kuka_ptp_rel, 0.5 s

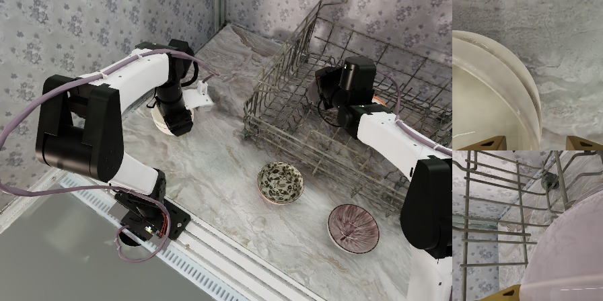R joints 38 131 102 7 -1 70, 514 106 145, 71 58 -40, -9 -49 -87, 11. L joints 15 73 49 -60 -1 46, 202 367 82, 9 6 -99, -48 -87 -9, 34. Camera -127 9 706, 45 28 -85, 54 -84 1

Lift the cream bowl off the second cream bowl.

R: PTP_REL {A1 -0.07, A2 0.11, A3 -0.06, A4 0.24, A5 -0.56, A6 0.38}
R: GRIP(0.0)
L: GRIP(29.3)
